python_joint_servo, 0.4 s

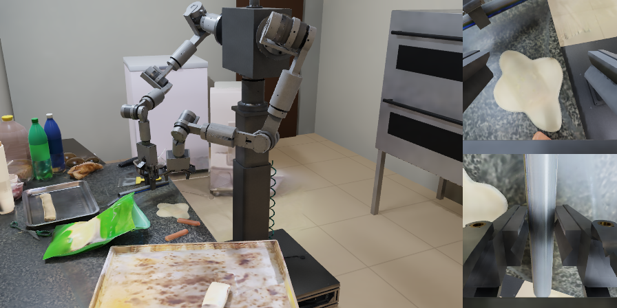R joints 144 -92 -135 -42 40 83 22, 497 -123 80, -3 -2 -100, 43 -90 0, 23. L joints 67 101 -66 -76 -40 74 60, 413 29 165, -13 -63 -76, -98 19 0, 74. Torso joints 224. Base. Camera 862 1677 890, -37 -86 -34, -92 39 0
right.servo_j([2.512, -1.605, -2.355, -0.729, 0.705, 1.450, 0.378])
right.gripper.move(0.023)
left.servo_j([1.174, 1.761, -1.159, -1.331, -0.698, 1.283, 1.046])
left.gripper.move(0.074)
torso.move(0.224)
base.move(0.000, 0.000, 0.000)

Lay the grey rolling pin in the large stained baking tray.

right.servo_j([2.485, -1.647, -2.317, -0.784, 0.618, 1.518, 0.193])
right.gripper.move(0.000)
